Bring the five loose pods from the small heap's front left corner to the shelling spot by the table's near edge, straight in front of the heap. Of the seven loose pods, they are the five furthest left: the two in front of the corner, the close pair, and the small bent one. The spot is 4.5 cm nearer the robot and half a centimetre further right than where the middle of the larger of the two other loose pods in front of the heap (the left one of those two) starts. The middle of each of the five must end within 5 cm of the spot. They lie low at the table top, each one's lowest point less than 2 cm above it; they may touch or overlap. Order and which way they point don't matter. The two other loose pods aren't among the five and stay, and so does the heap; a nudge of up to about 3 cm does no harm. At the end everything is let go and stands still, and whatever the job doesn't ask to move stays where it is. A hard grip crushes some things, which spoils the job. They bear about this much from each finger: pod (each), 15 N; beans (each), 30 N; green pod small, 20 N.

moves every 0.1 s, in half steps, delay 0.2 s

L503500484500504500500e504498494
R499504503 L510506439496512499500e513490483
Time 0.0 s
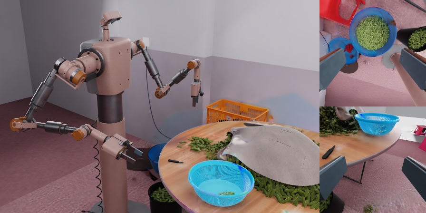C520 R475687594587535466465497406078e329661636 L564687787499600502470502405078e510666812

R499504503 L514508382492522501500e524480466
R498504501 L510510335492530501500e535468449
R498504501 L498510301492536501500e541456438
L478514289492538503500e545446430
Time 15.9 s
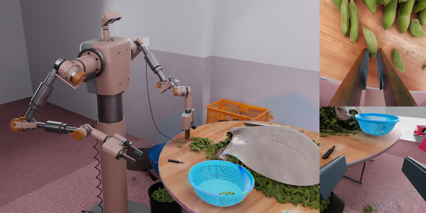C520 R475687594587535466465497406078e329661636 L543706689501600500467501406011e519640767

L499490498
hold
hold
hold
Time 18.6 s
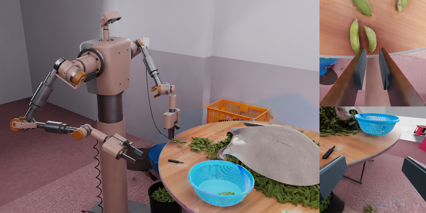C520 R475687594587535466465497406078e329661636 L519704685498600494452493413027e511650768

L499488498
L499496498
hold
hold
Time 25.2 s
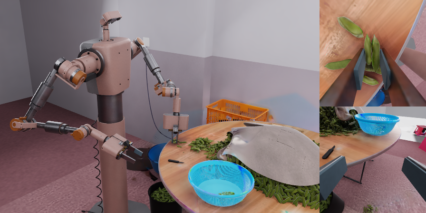C520 R475687594587535466465497406078e329661636 L523708676495599487400496503019e515644766

L498490501
L500476500
L499472498
L499478498
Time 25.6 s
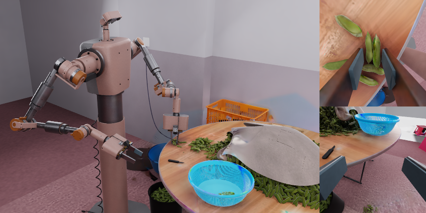C520 R475687594587535466465497406078e329661636 L523708676495599488400496503026e515644766

L500478500500500500530
L502474499500500500530
L502478499500500500511
L500490500
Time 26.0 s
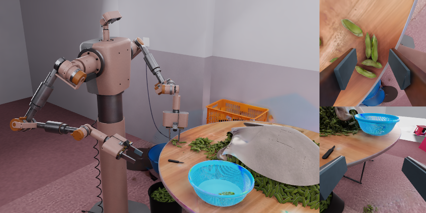C520 R475687594587535466465497406078e329661636 L523703676495599488400496503051e516643766

hold
hold
hold
L524504508502494499500e508494504
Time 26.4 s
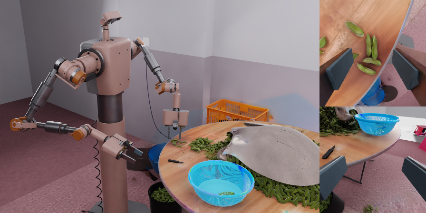C520 R475687594587535466465497406078e329661636 L523701676495599488400496503056e517641766

L587512530509482497500e526476508
L651518558515470495500e542454510
L682512579518462496500e552440515
L667500584516462496500e547440513
L612494561510474498500e531460510
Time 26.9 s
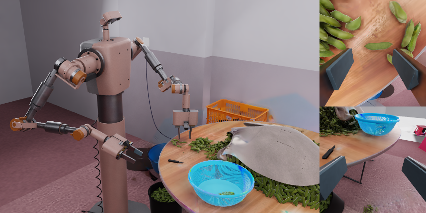C520 R475687594587535466465497406078e329661636 L543703684498600495401498488056e522636767

L546496526504490499500e513482506
L510498505
hold
hold
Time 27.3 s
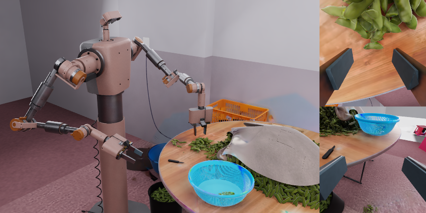C520 R475687594587535466465497406078e329661636 L562703695500600501404500473056e528628769

hold
L499508496500496500492
L498516494500494500492
L499522498
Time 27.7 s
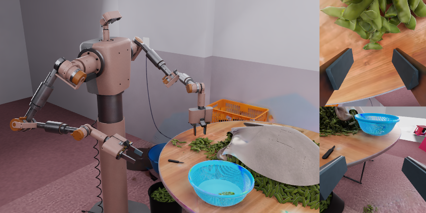C520 R475687594587535466465497406078e329661636 L562703694500600500404500472054e528628769

L500522500
L500514500e487516494
L500512500e487516494
L497516499
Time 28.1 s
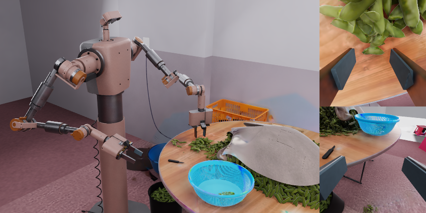C520 R475687594587535466465497406078e329661636 L563706694501600500405501470049e527629768

L497514499
L499510498
L500506500500500500486
L500502500500500500486
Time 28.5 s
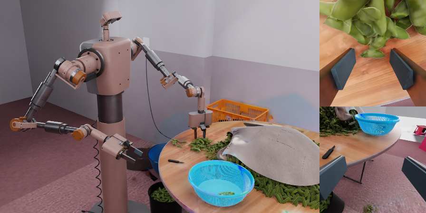C520 R475687594587535466465497406078e329661636 L563709694501600500405501470049e525631767

L500502500500500500495
hold
hold
hold
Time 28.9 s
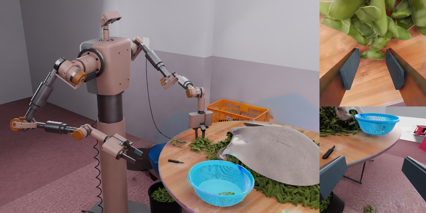C520 R475687594587535466465497406078e329661636 L563710694500600500405501470037e525631767

L499488503
L496476506
L495472504
L496474506
L496472506
L498478505
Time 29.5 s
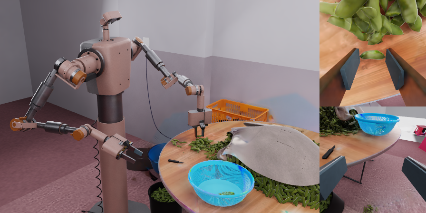C520 R475687594587535466465497406078e329661636 L562706694501600501404501471037e526631768

L501490502
hold
hold
hold
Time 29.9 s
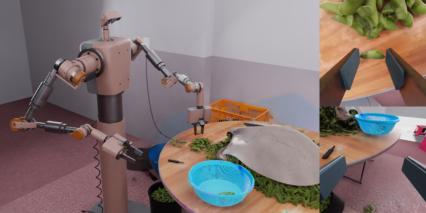C520 R475687594587535466465497406078e329661636 L561702695500600501404501471037e526632770

hold
L484504497500510500500e494510502
L443510491501534502500e481532501
L397512486503560501500e461556499
L369510486501572502500e449572499
L363504486499574503500e441572500
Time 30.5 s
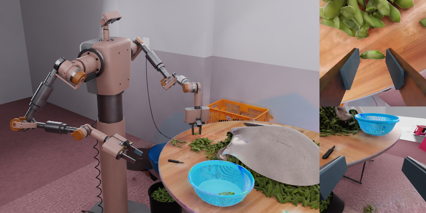C520 R475687594587535466465497406078e329661636 L554703694500600501401501488037e524635770

L386496490496562501500e448560502
L427496497496536499500e465540502
L468498499498512501500e484516502
L494500500
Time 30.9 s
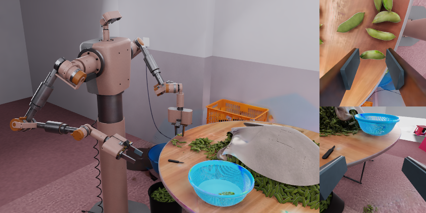C520 R475687594587535466465497406078e329661636 L530703692500600500406500535037e514648770

hold
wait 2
L500512500
L498522501
L498526501
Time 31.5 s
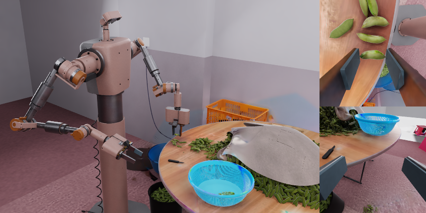C520 R475687594587535466465497406078e329661636 L527703692500600500408500538037e513650770

L498524501
L498514501
L500508500
L500506500
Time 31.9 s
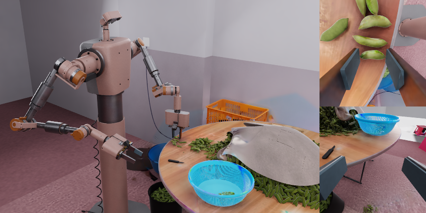C520 R475687594587535466465497406078e329661636 L527708692500600500408500538037e512651771

L500506500500500500507
L500504500500500500507
L500490500
L500476500
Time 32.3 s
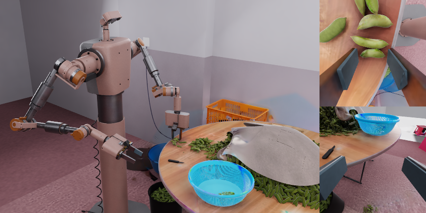C520 R475687594587535466465497406078e329661636 L527709692500600500408500538042e512651771

L500472500
L500478500
L502478499500500500534
L502474499500500500534
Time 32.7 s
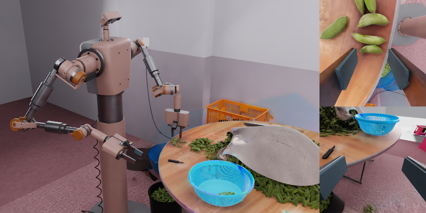C520 R475687594587535466465497406078e329661636 L527706693500600500408500539043e512651771

L499474498499500498515
L499486498
hold
hold
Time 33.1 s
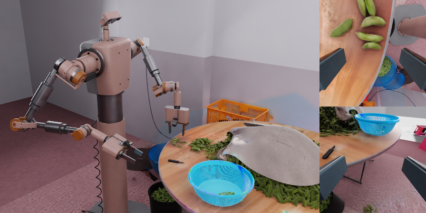C520 R475687594587535466465497406078e329661636 L527701692500600500408500539078e513649770

hold
L513482519e513496512
L540440558e542486540
L558406590e561476561
L552418579e551478552
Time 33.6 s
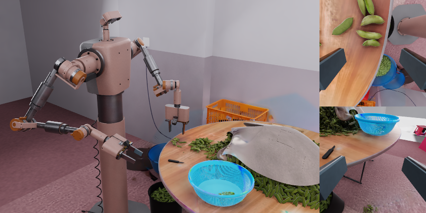C520 R475687594587535466465497406078e329661636 L528697695500600500408500539078e515649772

L524462536e523488523
L507492508
L500500500
hold
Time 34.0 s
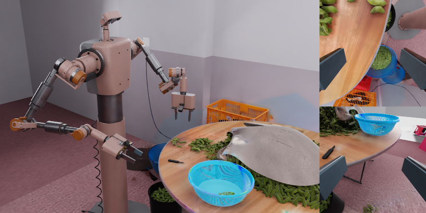C520 R475687594587535466465497406078e329661636 L537684707501600500408501538078e523645780

hold
hold
hold
hold
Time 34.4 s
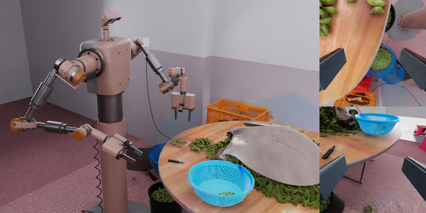C520 R475687594587535466465497406078e329661636 L537684707501600500408501539078e523645780

hold
hold
hold
hold
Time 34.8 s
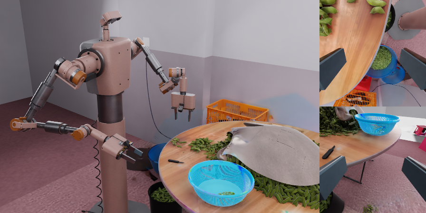C520 R475687594587535466465497406078e329661636 L537684707501600500408501539078e523645780

hold
hold
hold
hold
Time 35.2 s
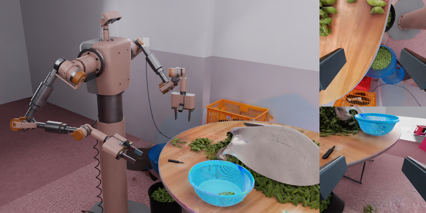C520 R475687594587535466465497406078e329661636 L537684707501600500408501539078e523645780

done
